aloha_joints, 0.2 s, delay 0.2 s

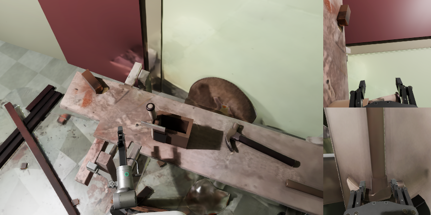R joints 16 95 -58 -38 33 -42 63, 197 -748 36, 22 10 -97, 91 -37 17, 50. L joints 5 20 34 -125 -86 -44 25, 475 143 168, 100 9 2, -1 -1 100, 61. Camera 48 10 1171, 47 -3 -88, -4 -100 1
[0.084, 0.355, 0.591, -2.181, -1.503, -0.765, 0.432, 0.85, 0.288, 1.666, -1.005, -0.661, 0.578, -0.738, 1.097, 0.70]

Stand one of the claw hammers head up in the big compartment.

[0.084, 0.355, 0.591, -2.181, -1.503, -0.765, 0.432, 0.85, 0.287, 1.634, -0.996, -0.651, 0.550, -0.725, 1.073, 0.70]
